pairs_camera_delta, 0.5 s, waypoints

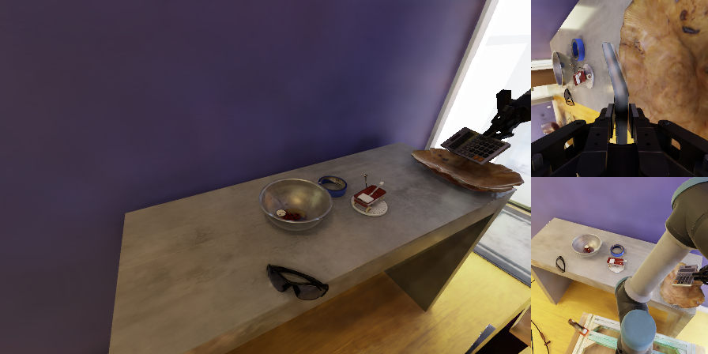R 736 -135 736, -75 65 12, 60 60 53, 16. Camera 452, -2 -84 -54

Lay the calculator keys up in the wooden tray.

position x=+3 y=+18 z=+14 rotation rx=+0.3 ry=+0.1 rz=-0.3 grip=-16
